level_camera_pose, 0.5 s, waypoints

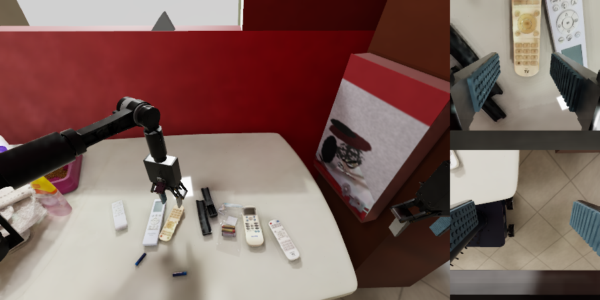R 433 462 261, -1 100 -1, 100 1 0, 84. L -191 627 472, 1 100 0, -96 0 27, 52. Base. Camera 730, 0 64 77, 100 0 0
R608616315499600499600501500084 L452657368501600500404500527052 B500500500

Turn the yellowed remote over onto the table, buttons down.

L452677368500600500403500526055
